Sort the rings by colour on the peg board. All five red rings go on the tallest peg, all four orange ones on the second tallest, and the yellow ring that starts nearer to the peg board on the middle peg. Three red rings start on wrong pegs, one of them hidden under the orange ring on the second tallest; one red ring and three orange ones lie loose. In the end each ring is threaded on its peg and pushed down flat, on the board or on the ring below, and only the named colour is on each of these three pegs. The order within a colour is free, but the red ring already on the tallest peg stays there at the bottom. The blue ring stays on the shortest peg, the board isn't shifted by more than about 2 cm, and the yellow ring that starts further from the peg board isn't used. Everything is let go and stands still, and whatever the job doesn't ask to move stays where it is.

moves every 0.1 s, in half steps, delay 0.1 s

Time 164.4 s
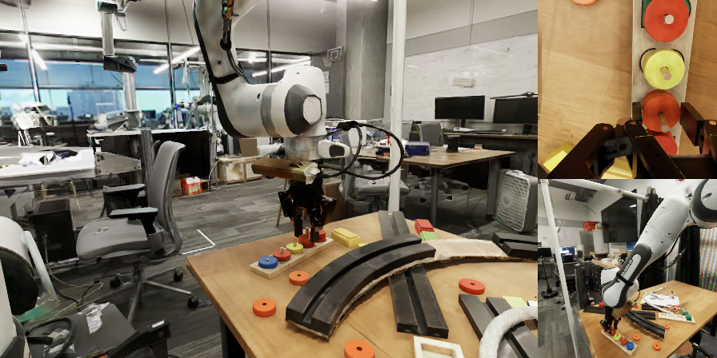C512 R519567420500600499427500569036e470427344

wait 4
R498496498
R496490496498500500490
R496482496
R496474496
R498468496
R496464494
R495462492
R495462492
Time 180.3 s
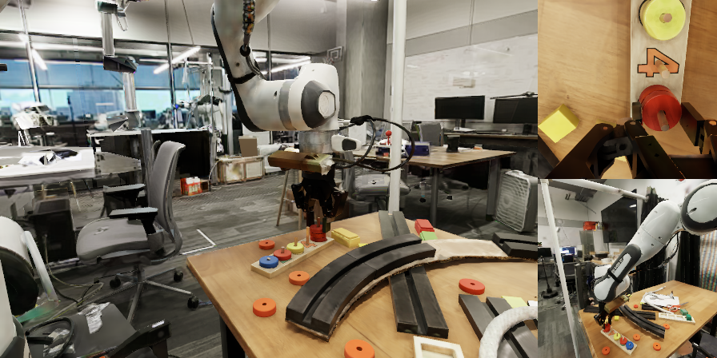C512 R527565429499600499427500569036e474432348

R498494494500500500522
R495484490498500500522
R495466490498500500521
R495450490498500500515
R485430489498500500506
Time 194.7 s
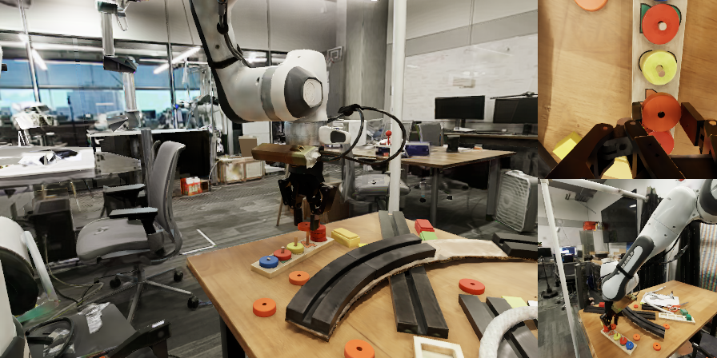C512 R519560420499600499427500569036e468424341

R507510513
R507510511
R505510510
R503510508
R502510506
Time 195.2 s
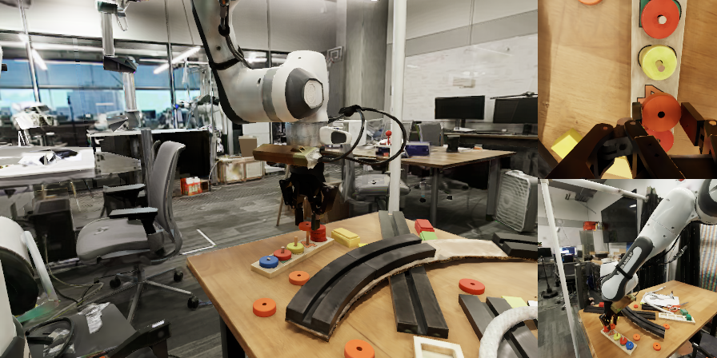C512 R520560421499600500427500569036e469424342

R500510504
R500506502
hold
R500492502
R500490500
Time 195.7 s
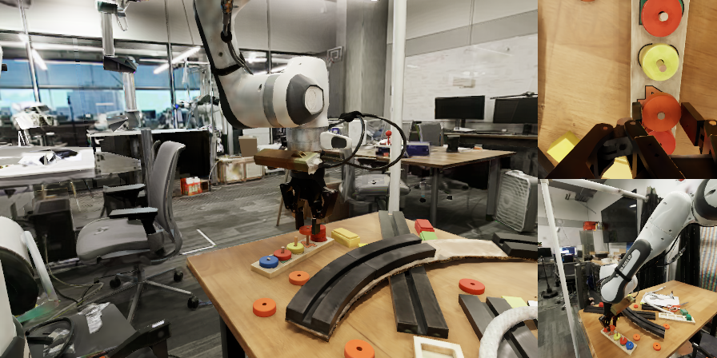C512 R520563422499600499427500569036e469426343

R498490498
R498492496
R498492496
R498494494
R498494494
R498494494
R498496494
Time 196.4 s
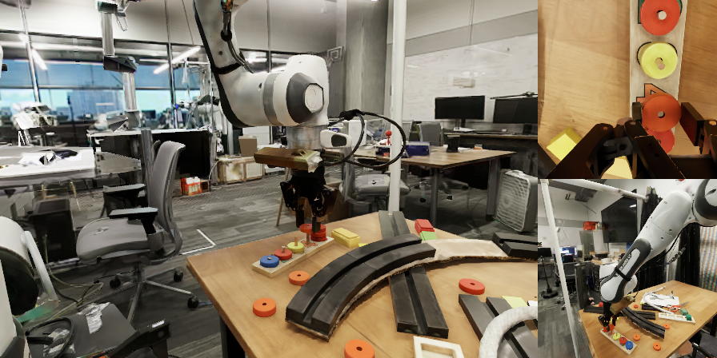C512 R521562422500600500427500569036e469425343

R495498492
R495500492
R495502492
R497502492
R498500494
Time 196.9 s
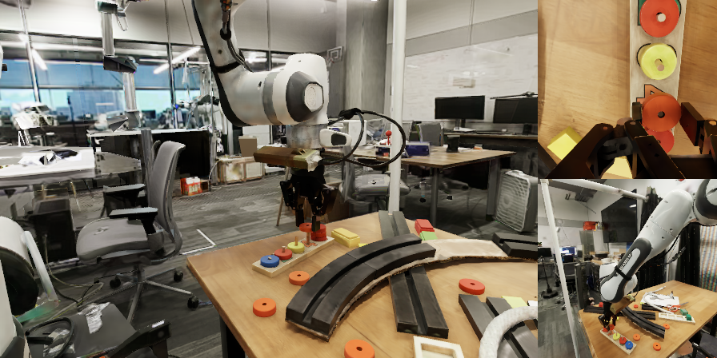C512 R520562422500600500427500569036e469425343

hold
hold
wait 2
R504512502502500498490
R506526505504500496490
R507536507506500496490
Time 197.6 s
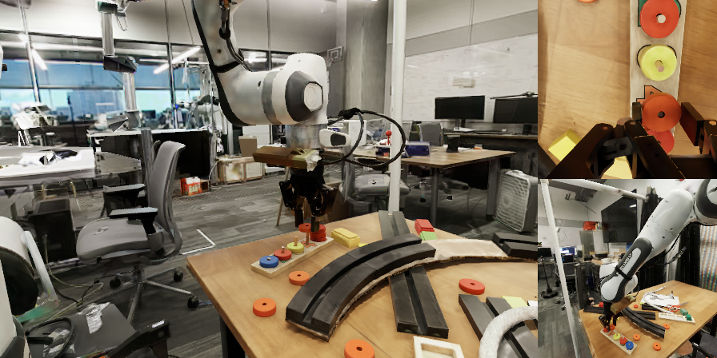C512 R520562421499600499428500569036e469425343

R509544511506500496490
R511548513506500496490
R511548515506500496490
R511544515506500496490
R511540515
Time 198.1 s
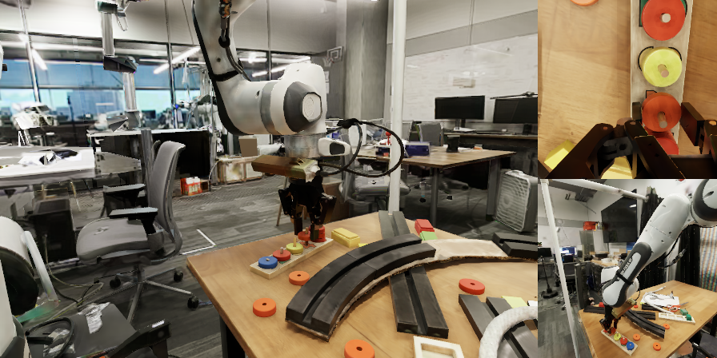C512 R519566420500600500428500569036e470426344

R511530515
R513522517
R513518517
R513514517
R504504506500500500522
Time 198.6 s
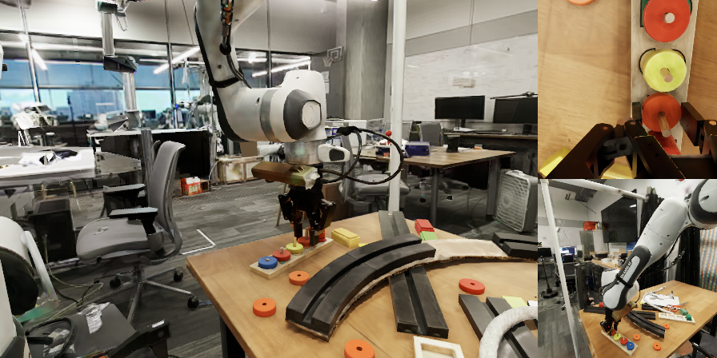C512 R519569420500600500428500569036e470427345

R498494496496500502521
R498476494496500502522
R498458496496500502515
R500434498496500500506
R500414498
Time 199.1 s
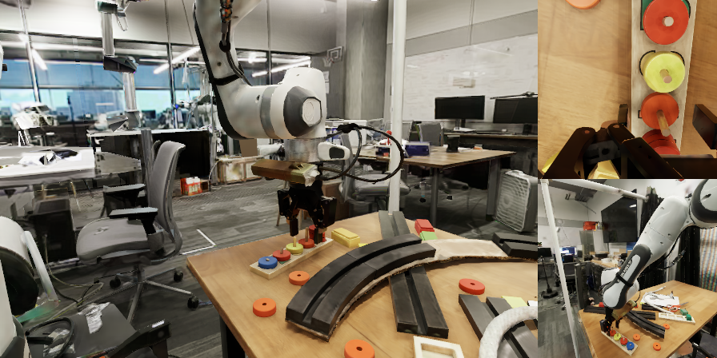C512 R519567420499600499428500569058e470426344

R504410472498488500500
R508414445498476500500
R510440405500458500500
R512464371500446500500
R514484346500438500500
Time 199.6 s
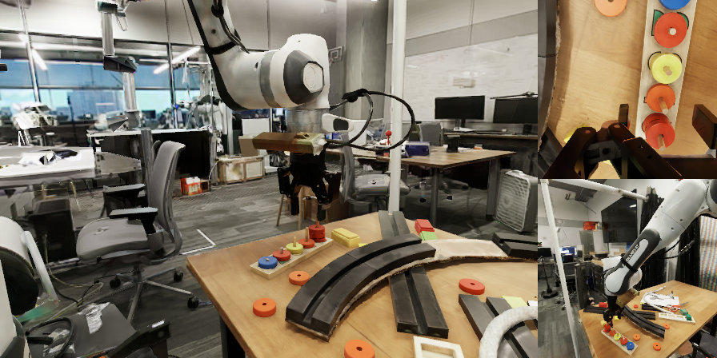C512 R520554414499600499421500561057e465420336

R513490340502434500500
R512492345504430500500
R512490349506428498500
R512490351506428498500
R512488353508428497500
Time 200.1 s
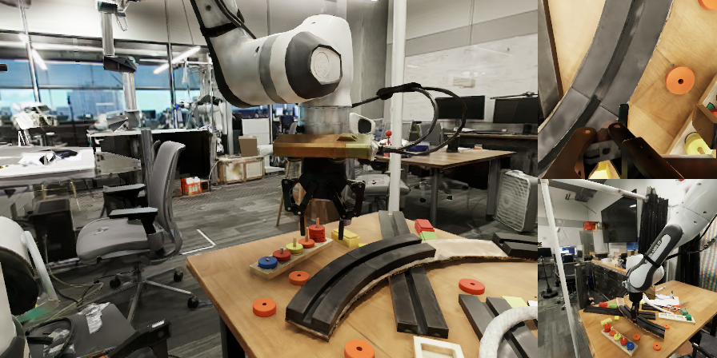C512 R523554385498600496404499527057e462413322

R512488355508428497500
R513486357508428497500
R513486363508432497500
R515486366510432497500
R515504384510446495500
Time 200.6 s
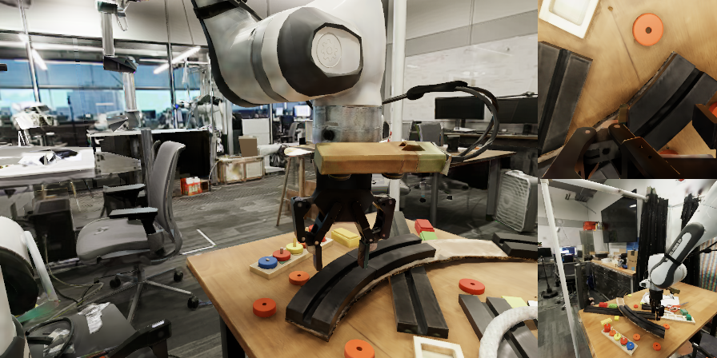C512 R525554357498600496401497485057e456409310

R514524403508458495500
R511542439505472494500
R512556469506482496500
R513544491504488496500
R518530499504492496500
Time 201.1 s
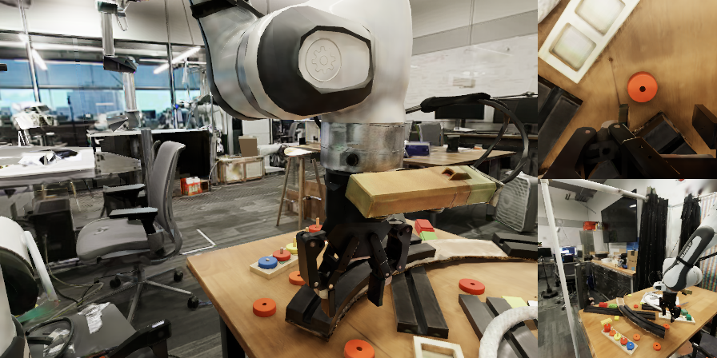C512 R525559341498600499406498466057e455409306

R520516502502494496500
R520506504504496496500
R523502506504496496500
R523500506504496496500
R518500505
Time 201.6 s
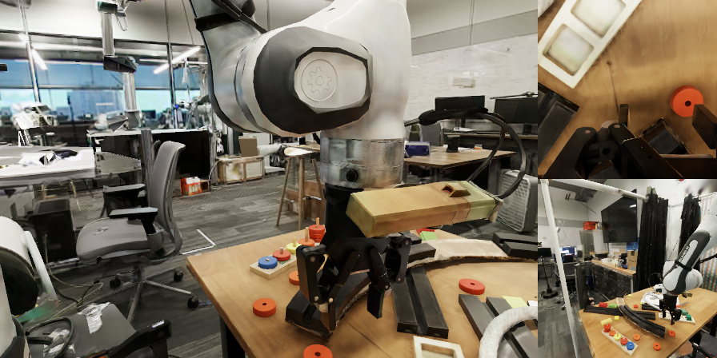C512 R525562341499600499406499465057e458409308

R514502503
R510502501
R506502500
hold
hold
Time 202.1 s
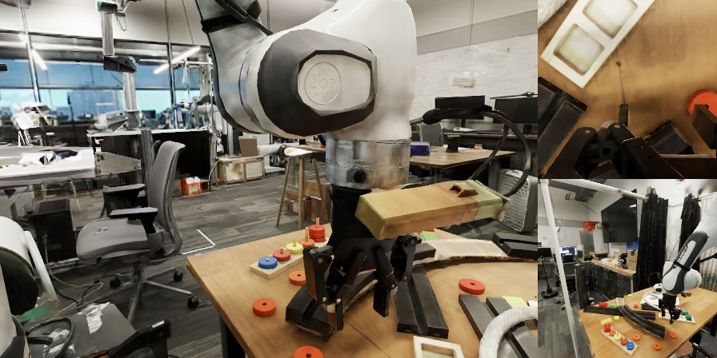C512 R527562341500600500407500464057e459410309

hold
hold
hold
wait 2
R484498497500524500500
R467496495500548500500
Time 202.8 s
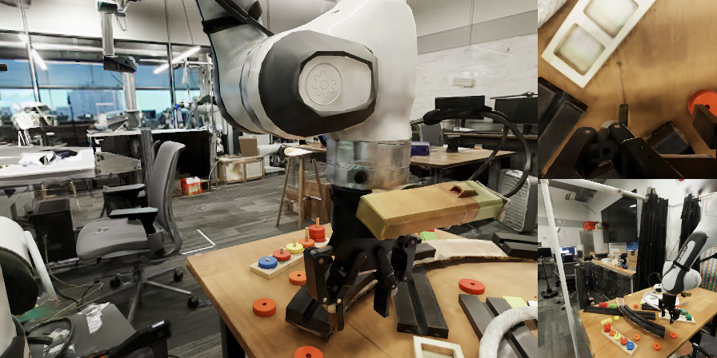C512 R527562341500600500407500464057e459410309

R451496494500568500500
R437492491500578498500
R431488490500582498500
R431486488500582496500
R435498485500566496500
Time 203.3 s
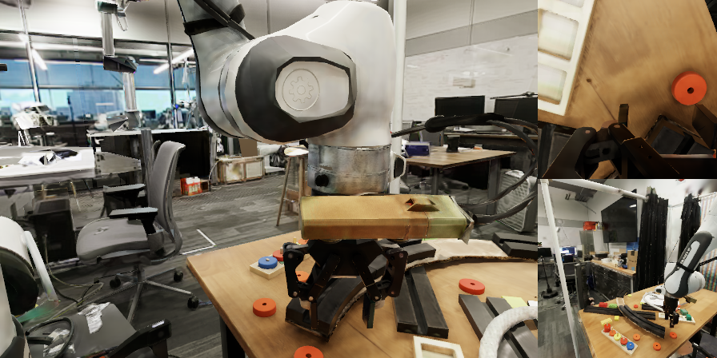C512 R520563341498600500400498505057e457409308

R439510485500550496500
R453530486500530496500
R469544488500518496500
R481548491500510498500
R488550497498508500500
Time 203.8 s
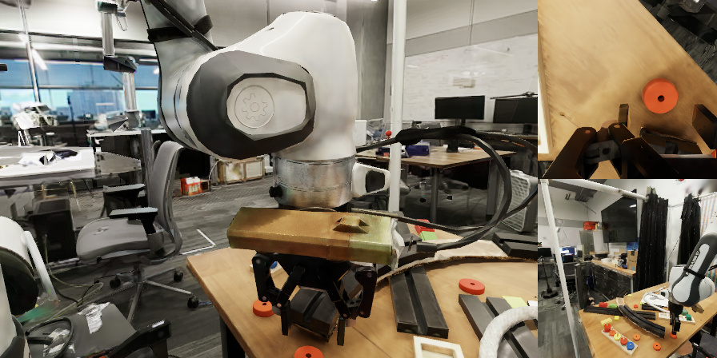C512 R513566339500600501404500530057e455409307

R492542501
R494532502
R496520506
R498510506
R501504508
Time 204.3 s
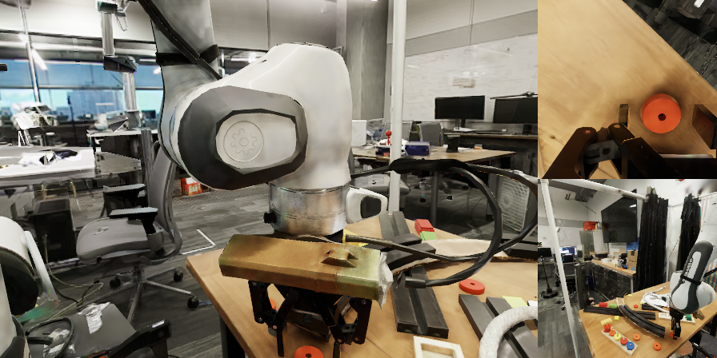C512 R511572338500600500406500533057e462411312

R498502506
R498502506
R498502506
R498502504
hold
hold
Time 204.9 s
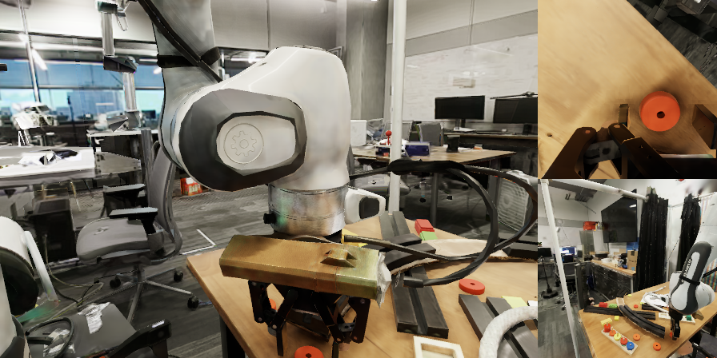C512 R511573339500600500405500532057e462411313

hold
hold
hold
R500500500500500500460
R500500500500500500460
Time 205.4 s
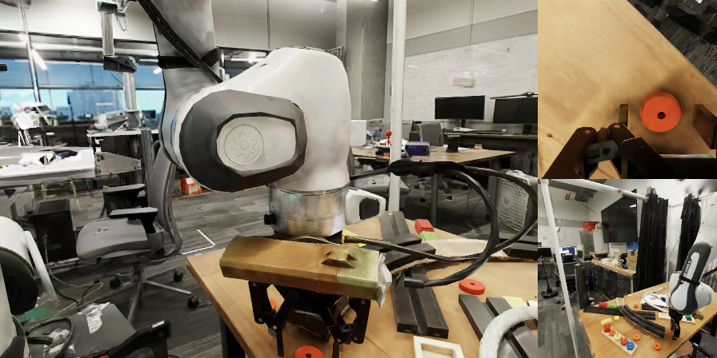C512 R511573339500600500405500532056e462411313

R500500500500498500460
R500500500500500500460
R500500500500500500464
R500500500500500500465
R500500500500500500465
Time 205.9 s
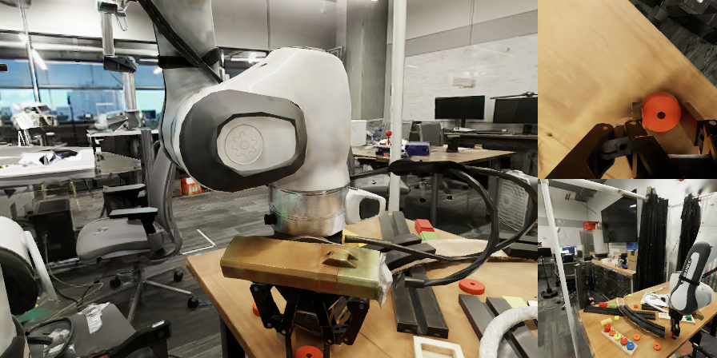C512 R512573339500600500405500532036e462411313

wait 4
R496490498
R494482498
R494466498
R492452499
R490428499
R488410497
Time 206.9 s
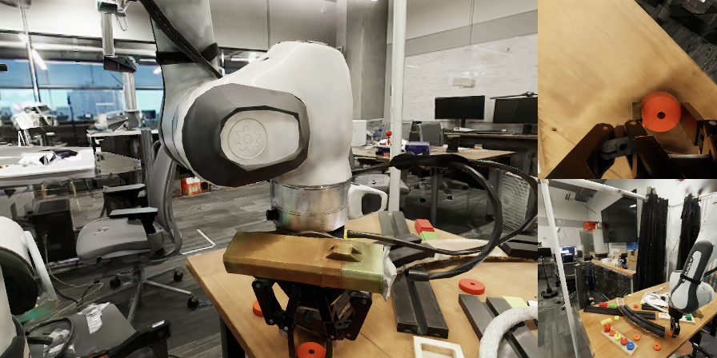C512 R512571339500600500405500531036e460410311

R489392511498506502490
R490382523498510502490
R497402556498514500490
R501428586498518498490
R501460614496522498490
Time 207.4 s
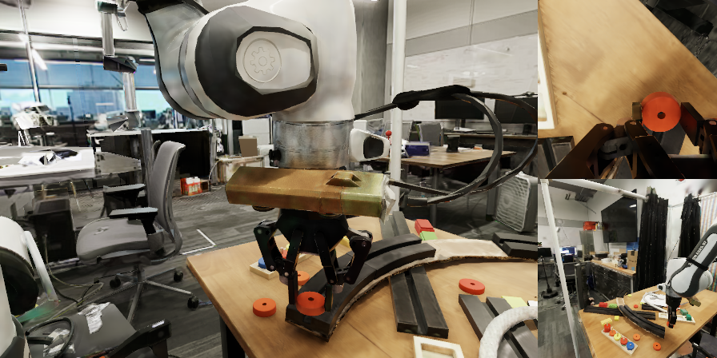C512 R513555346500600502406499534036e446407302

R503484632494526502490
R505498642494528504490
R512506648495530506490
R514510649495530506490
R516512649495532506490
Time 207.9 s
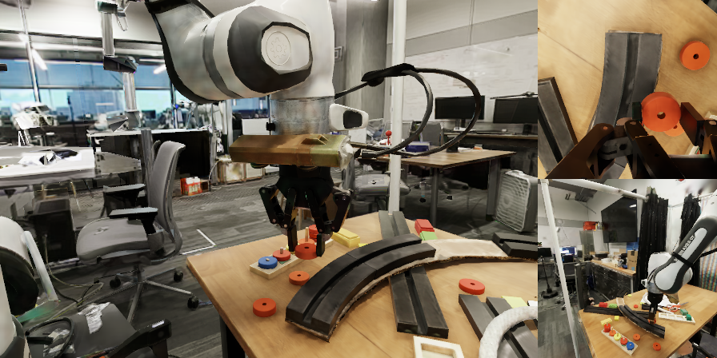C512 R514550371502600503411501545036e449408309

R518512651495532506490
R518510649492530505490
R520510649492530505490
R522508647492528503490
R523510633492526503490
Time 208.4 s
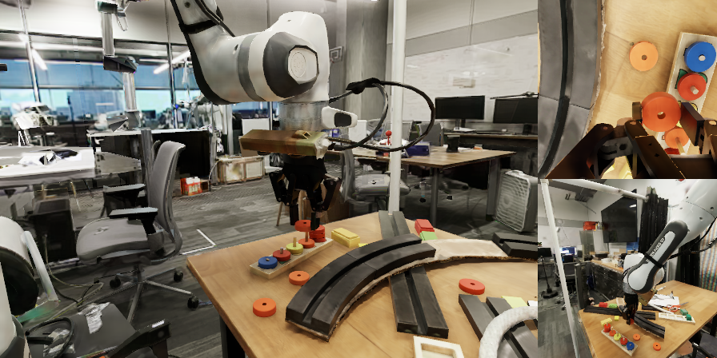C512 R516551399500600504420498559036e460413323

R524512618490524501490
R523524590490518501490
R520536569490512499490
R517546537490508499490
R513548513490506499490
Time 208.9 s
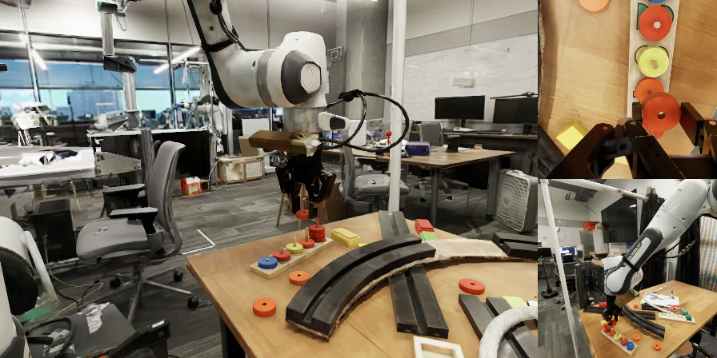C512 R518554420499600504426497567036e467420335

R512534499492506499490
R512516495494506496490
R512504495494506496490
R512496495496504494490
R509496493496504494490
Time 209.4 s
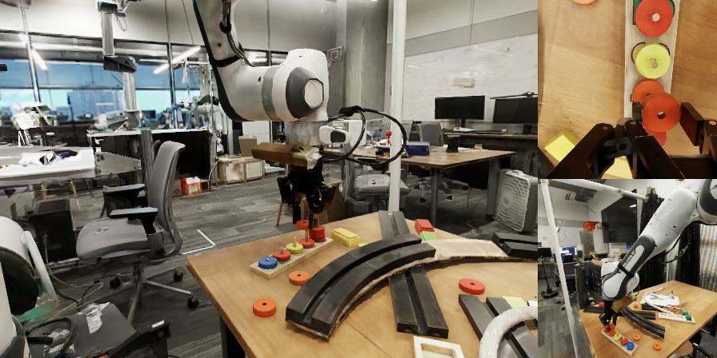C512 R519560422498600502426497568036e470424340

R509496491496504494490
R507498491496504496490
R504498494
R502498496
R500498496
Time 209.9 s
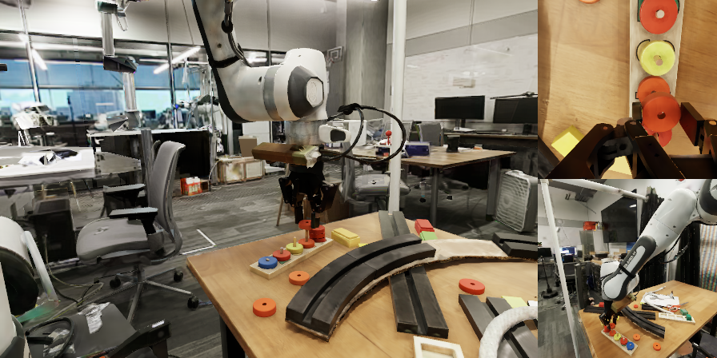C512 R520559421500600501427500569036e470424340

R500498496
R500498496
R500498496
hold
hold
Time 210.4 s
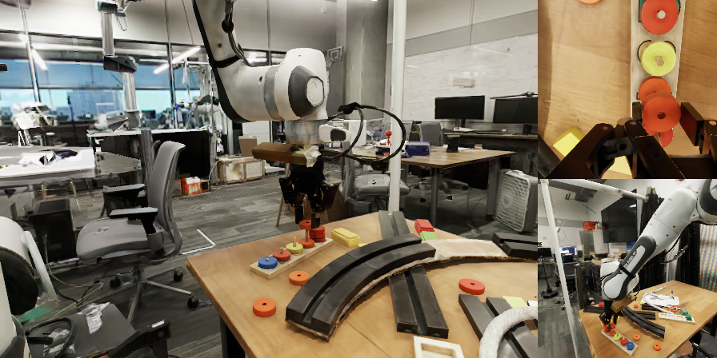C512 R520559421500600500428500569036e470424340

R496498494
R491500493
R491500493
R493500493
R493502493
R493504493
R493508493
R493510493
R493510493
R494510495
R496510496
R496510498
R498510500
R498508502
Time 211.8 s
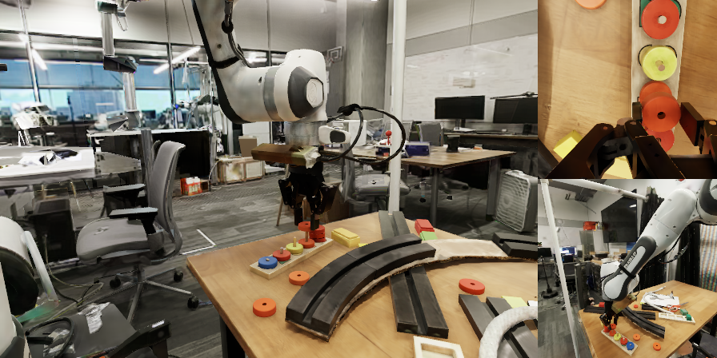C512 R519560420500600499428500569036e471424340

R500506504
R500506506
R500506506
R502506506
R503506508
R503506508
R502504506
R502500504
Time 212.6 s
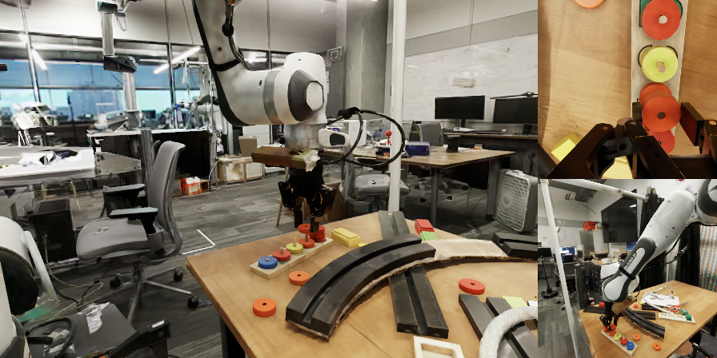C512 R519562420500600499427500569036e471424340

R502498504
R502496504
R502494504
R502494504
R502494504
R502494504
R500496502
R500496502
R500496502
R500496502
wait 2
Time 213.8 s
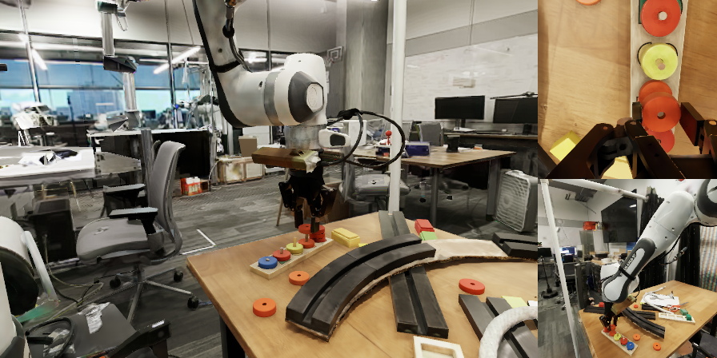C512 R520562421500600500427500569036e471425341

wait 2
R500510500
R500522500
R500530500
R500540500
R502540502
R502538502
R504528502
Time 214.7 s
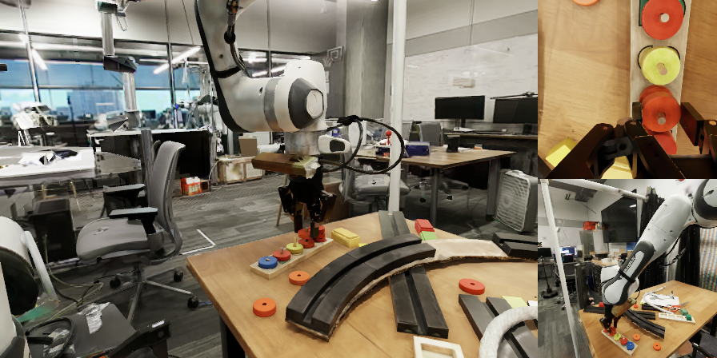C512 R519565420500600500427500569036e472426342

R504520504
R506514504
R506510504
R502500498500500500522
R499488492498500500522
